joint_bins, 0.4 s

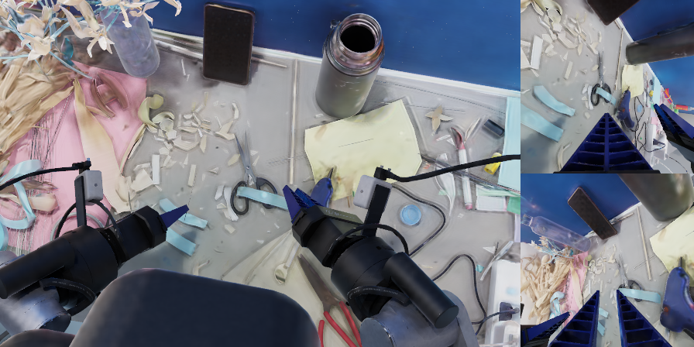R joints 11 -31 19 -127 -44 39 -61, 330 -73 131, 65 58 -49, 9 -70 -71, 23. L joints 21 36 -24 -133 28 35 30, 280 87 109, 64 -51 -57, 23 -59 78, 1. Camera 122 -60 1151, 22 4 -98, 18 -98 0

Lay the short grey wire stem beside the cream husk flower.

143 151 139 126 138 119 134 49 111 118 119 148 148 109 124 0
